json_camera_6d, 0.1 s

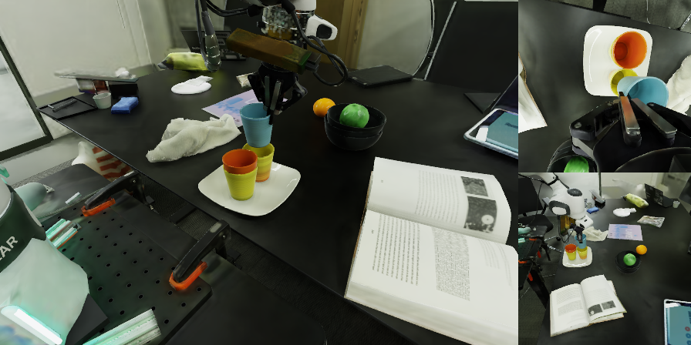R 27 -121 629, -12 76 64, -85 -41 33, 4. Camera 452, -1 -81 -59
{"arm": {"position": [0.027, -0.121, 0.629], "rotation": [-0.516, 0.507, -0.690, -0.849, -0.411, 0.332], "gripper": 0.004}}

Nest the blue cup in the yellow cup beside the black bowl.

{"arm": {"position": [0.032, -0.107, 0.649], "rotation": [-0.517, 0.506, -0.690, -0.848, -0.413, 0.332], "gripper": 0.000}}
